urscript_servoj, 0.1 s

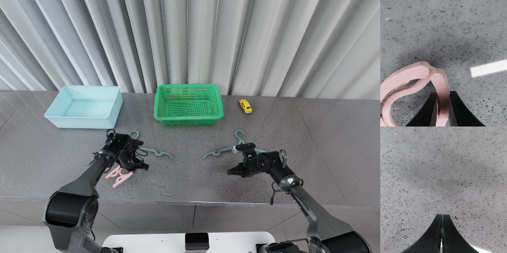R joints 13 81 -56 7 54 -1, 287 -212 65, 28 15 -95, 21 -97 -10, 0. L joints -11 100 -72 0 69 6, 319 246 34, -1 1 -100, -27 -96 -1, 11. Camera -47 16 788, 63 -3 -78, -2 -100 2
servoj([0.2223, 1.4167, -0.9758, 0.1198, 0.9367, -0.0197]) # right
rq_move(255) # right
servoj([-0.2003, 1.7508, -1.2647, 0.0038, 1.1991, 0.1034]) # left
rq_move(226) # left

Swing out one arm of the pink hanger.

servoj([-0.3487, 1.7375, -1.2322, 0.0105, 1.1758, 0.4227]) # left
rq_move(255) # left
